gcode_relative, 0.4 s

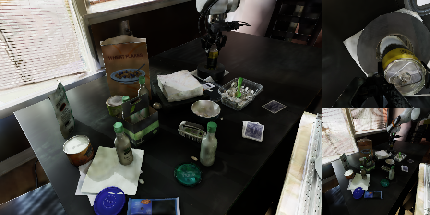R 596 -474 123, -2 -1 -100, 62 79 -2, 54. Camera 191 501 540, 50 -62 -60, -80 -60 -5

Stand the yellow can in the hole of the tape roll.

G91 G1 X-0.6 Y-0.7 Z0.2 A0.0 B0.0 C0.0 S13.9
